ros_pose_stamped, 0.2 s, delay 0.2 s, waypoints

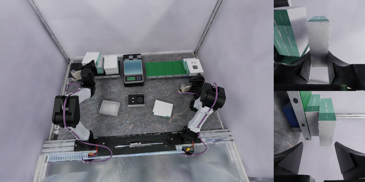R 397 -452 108, 100 3 -6, 6 -3 100, 80. L 503 281 207, 96 25 -16, 16 0 99, 36. Camera -175 2 968, 50 -2 -87, -6 -100 -2
right_pose: {position: {x: 0.3972, y: -0.4518, z: 0.1075}, orientation: {x: 0.514, y: 0.516, z: 0.500, w: 0.468}}
right_gripper: {position: 0.0799}
left_pose: {position: {x: 0.5035, y: 0.2805, z: 0.2069}, orientation: {x: 0.477, y: 0.593, z: 0.521, w: 0.387}}
left_gripper: {position: 0.0358}

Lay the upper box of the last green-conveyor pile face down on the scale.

right_pose: {position: {x: 0.3973, y: -0.4514, z: 0.1181}, orientation: {x: 0.502, y: 0.515, z: 0.502, w: 0.480}}
right_gripper: {position: 0.0807}
left_pose: {position: {x: 0.5173, y: 0.3310, z: 0.2204}, orientation: {x: 0.479, y: 0.574, z: 0.524, w: 0.407}}
left_gripper: {position: 0.0000}
